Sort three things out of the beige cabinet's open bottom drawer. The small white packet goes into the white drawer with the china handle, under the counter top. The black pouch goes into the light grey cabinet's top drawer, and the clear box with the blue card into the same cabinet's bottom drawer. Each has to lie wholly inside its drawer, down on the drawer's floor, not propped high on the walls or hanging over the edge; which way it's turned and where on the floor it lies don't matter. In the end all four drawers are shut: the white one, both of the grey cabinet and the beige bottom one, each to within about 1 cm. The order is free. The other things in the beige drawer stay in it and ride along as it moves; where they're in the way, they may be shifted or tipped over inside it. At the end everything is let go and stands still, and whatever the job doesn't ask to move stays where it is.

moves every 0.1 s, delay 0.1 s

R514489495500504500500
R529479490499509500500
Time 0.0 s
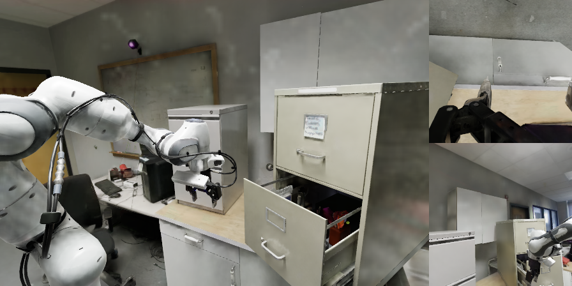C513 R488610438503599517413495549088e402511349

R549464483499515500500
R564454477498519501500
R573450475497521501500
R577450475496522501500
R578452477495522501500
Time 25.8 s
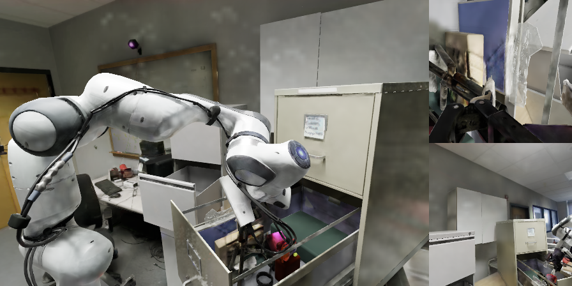C513 R511600411461570560465429561080e425513361

R485537524
R487529519
R490521514
R491518513
R494512509
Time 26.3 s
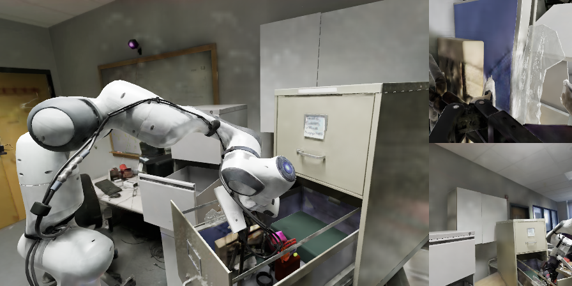C513 R507611419460571558464429561080e426513365

R496508507
R497505504
R499504503
R499503503
R498503503
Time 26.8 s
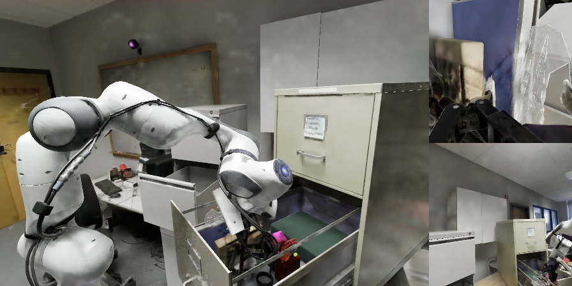C513 R506613420460571558464430561080e426513365

R498502503
R497500502
R498498501
R499496499
R500496498
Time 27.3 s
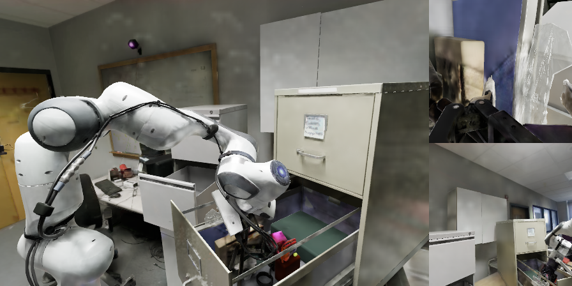C513 R506614421461571559464430561080e426513365

R500498498
hold
hold
hold
hold
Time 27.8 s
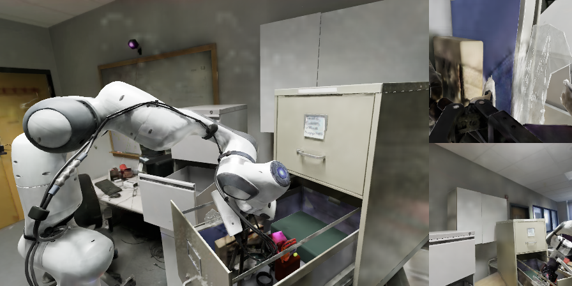C513 R506613420462571560464429561080e425513363

R499501501499499501460
R499500501499499501460
R500500500499499501460
R501500499499500501460
R501500497499500501460
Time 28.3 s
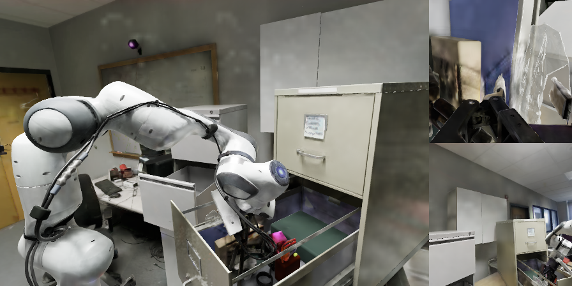C513 R506613421461571559464429561049e425513364

R501500497499500501460
R501500497499500501460
R502501497499500501470
R502501498498500500478
R503501498499500500488
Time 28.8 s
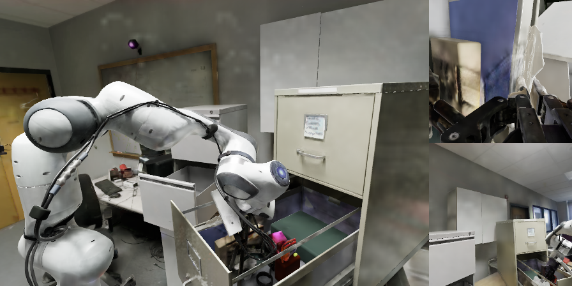C513 R505613420461570559464429561004e425513364

R502501499
hold
hold
hold
hold
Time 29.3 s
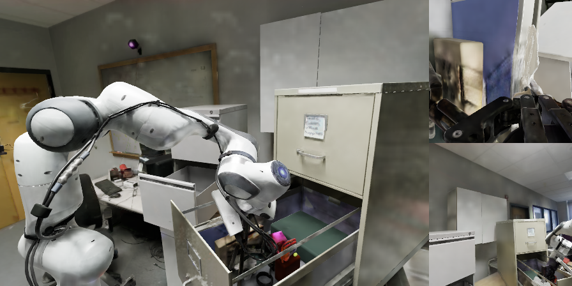C513 R506613420461571559464429561004e426513364

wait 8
R501482499
R502465498
R503443495
R501424494
R499407493
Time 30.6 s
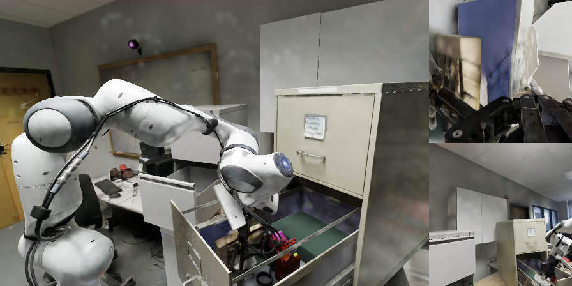C513 R508605419461572557463431562004e424513361

R498399492
R497396492
R496397492
R496400495501501502496
R496403498501501502496
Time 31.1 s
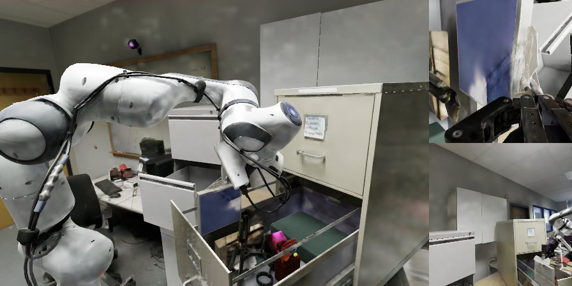C513 R510569416461570560464429560004e421512352

R495415511502503503496
R495424525504505504496
R495450547504505504496
R495471563504505503496
R496494579503503501496
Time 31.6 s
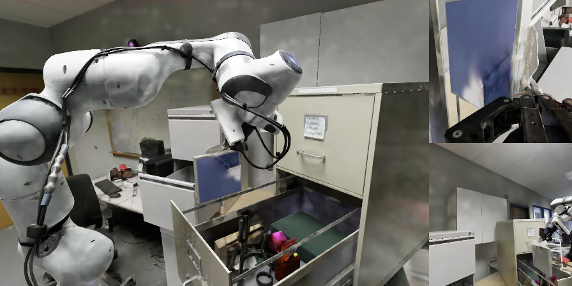C513 R508545424461567564468426558004e421512354

R500508590502503498496
R502517594502502496496
R502521593501501495496
R501523591501501495496
R501523588501500494496
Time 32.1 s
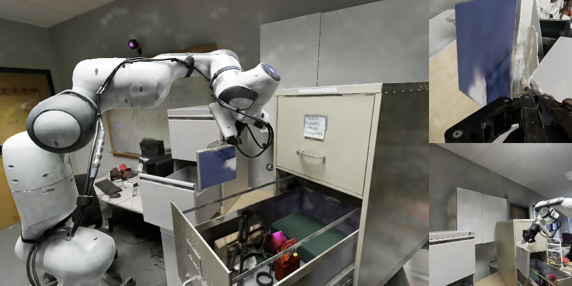C513 R508552457465569563463428559004e423513366

R497521587499498492496
R493519587498496490496
R484517586496493488496
R477516585494491487496
R467514580491489485496
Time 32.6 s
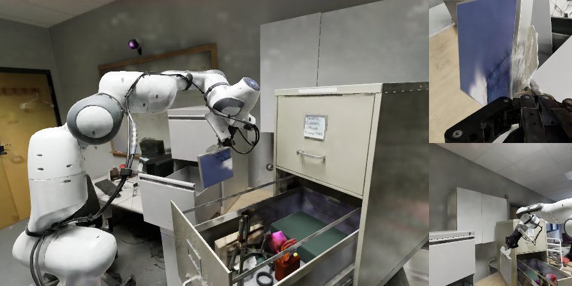C513 R503562488468576556451436559004e425516384

R461513575488488484496
R454513568485487482496
R450512564484486482496
R450520559482485482496
R452528556481485483496
